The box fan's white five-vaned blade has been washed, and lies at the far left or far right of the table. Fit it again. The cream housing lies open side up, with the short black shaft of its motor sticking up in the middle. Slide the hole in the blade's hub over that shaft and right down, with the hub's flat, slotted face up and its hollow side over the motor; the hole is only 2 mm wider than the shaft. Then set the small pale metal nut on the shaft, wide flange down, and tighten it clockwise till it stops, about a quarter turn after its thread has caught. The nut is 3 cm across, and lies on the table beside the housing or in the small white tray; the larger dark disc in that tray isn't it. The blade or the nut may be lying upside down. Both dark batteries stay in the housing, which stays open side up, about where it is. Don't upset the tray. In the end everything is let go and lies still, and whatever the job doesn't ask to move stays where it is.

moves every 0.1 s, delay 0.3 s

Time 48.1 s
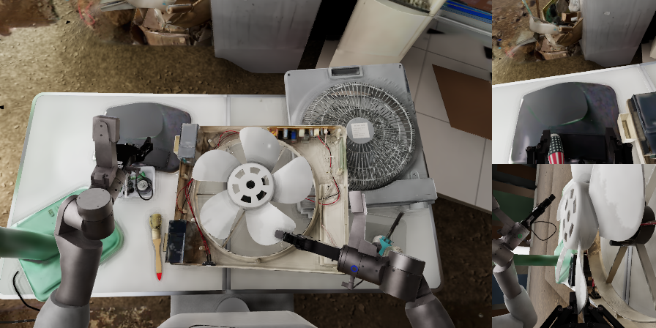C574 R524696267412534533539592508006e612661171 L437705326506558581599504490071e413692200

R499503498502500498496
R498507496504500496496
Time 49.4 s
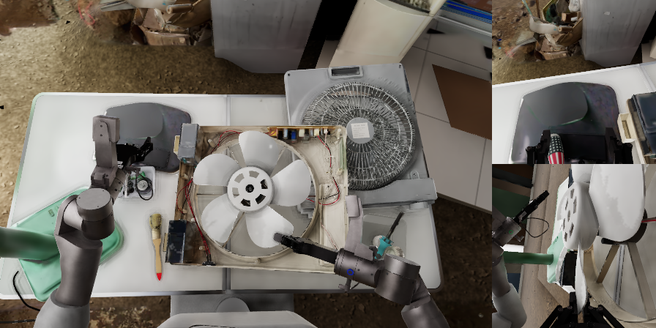C574 R524701266413537534542590510006e612661171 L437705326506558581599504490071e413692200

R501503500
R501502500
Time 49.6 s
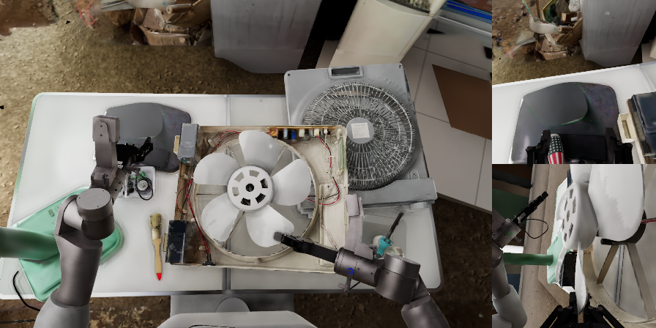C574 R524701267413537534543590510006e612661171 L437705326506558581599504490071e413692200

hold
hold
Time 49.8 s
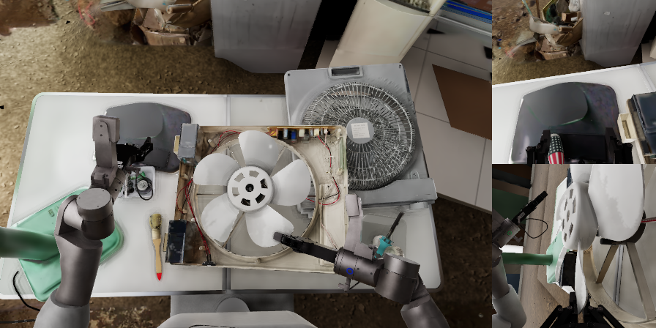C574 R524701266414538533543590510006e612661171 L437705326506558581599504490071e413692200

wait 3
R501504500
R501507500
R501509501
R501507501499501500496
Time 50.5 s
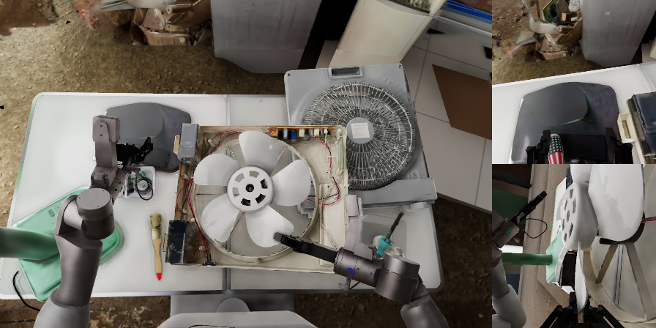C574 R525702266414538533543590510006e612661171 L437705326506558581599504490071e413692200

R501506500
R501506500499501499496
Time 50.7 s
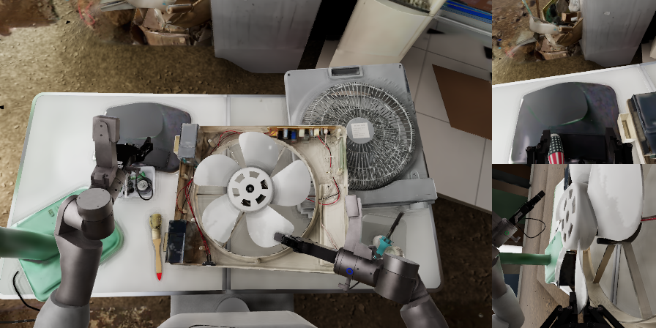C574 R525704266414538533543590509006e612662171 L437705326506558581599504490071e413692200

R501507501
R500506500
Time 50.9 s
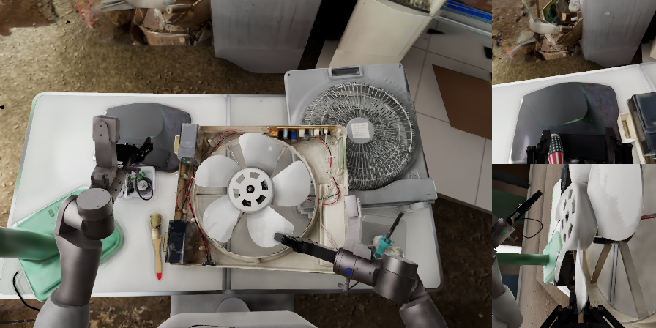C574 R525705267414539534544590509006e611662171 L437705326506558581599504490071e413692200

R500503500
hold
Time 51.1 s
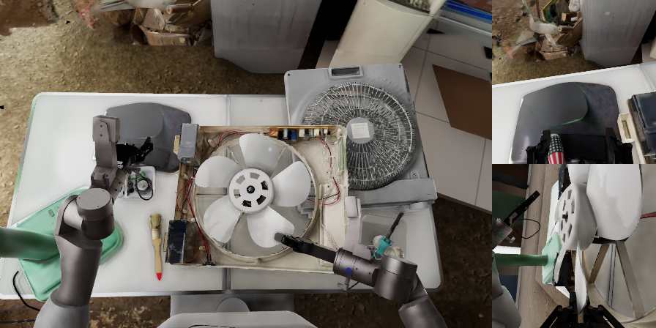C574 R526707267415540534545589508006e611662171 L437705326506558581599504490071e413692200

hold
hold
